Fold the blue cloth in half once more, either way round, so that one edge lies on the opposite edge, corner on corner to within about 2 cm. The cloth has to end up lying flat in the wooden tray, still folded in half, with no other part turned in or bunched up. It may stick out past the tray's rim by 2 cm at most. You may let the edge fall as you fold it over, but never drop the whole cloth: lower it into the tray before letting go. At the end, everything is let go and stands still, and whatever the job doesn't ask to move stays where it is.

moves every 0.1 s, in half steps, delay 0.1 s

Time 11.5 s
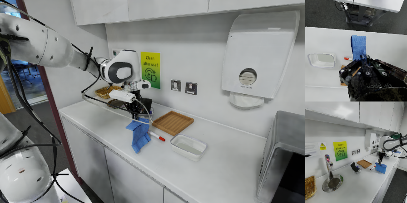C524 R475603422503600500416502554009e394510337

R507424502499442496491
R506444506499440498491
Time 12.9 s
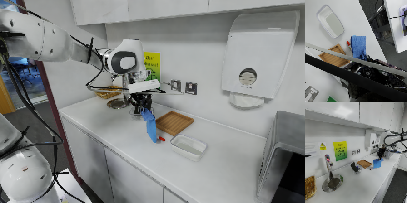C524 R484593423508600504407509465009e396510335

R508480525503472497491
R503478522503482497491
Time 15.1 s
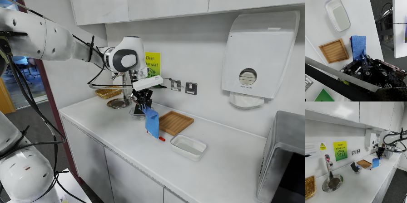C524 R485591426509599507413511451009e397510336

hold
hold
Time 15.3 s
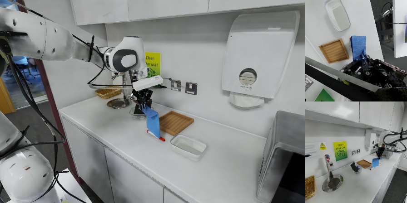C524 R485591426509599507413511451009e397510336

hold
hold
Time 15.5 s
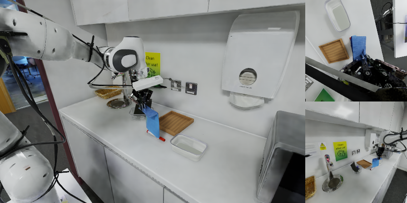C524 R485591426508599507413511451009e397510336

hold
R518502517499484498491
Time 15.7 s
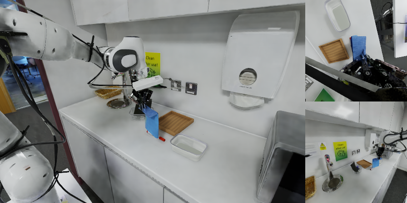C524 R485591426508599507413511451009e397510336

R534504535499468498492
R550508551499456496491
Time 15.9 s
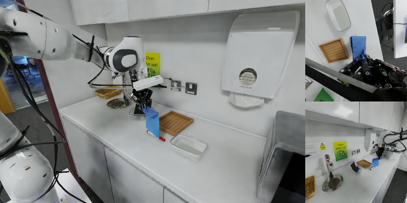C524 R486590427508599507415511448009e398510336

R562514562501450496491
R570526568501460496491
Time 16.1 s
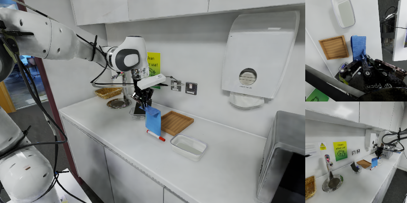C524 R488590430508599508422511439009e400511339

R575538573501472496491
R569538564501484496492
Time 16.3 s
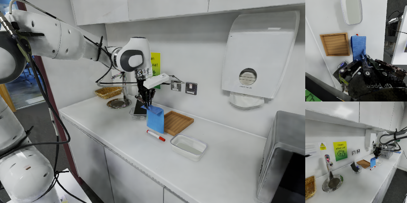C524 R492592434507599509429511431009e403511344

R571540566501492497492
R572540568
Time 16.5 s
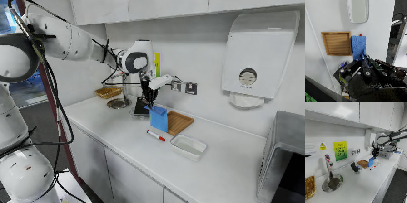C524 R496595438507599508432511428009e407512349

R572538568
R577538570
